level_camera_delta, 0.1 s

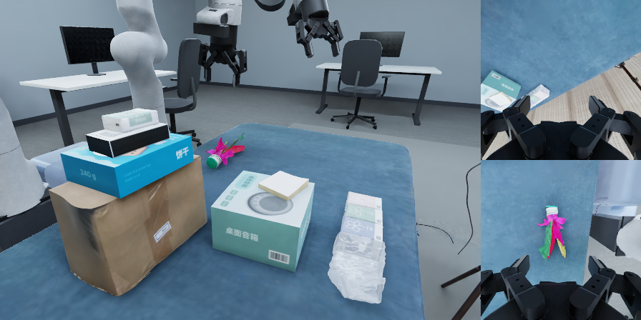R -55 119 839, -7 99 11, -90 -11 43, 85. L 243 42 859, 20 88 -42, 92 -2 39, 85. Camera 373, 0 41 91, 100 -1 0

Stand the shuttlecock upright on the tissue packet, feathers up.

R508542519495499495500 L496499505502498503499
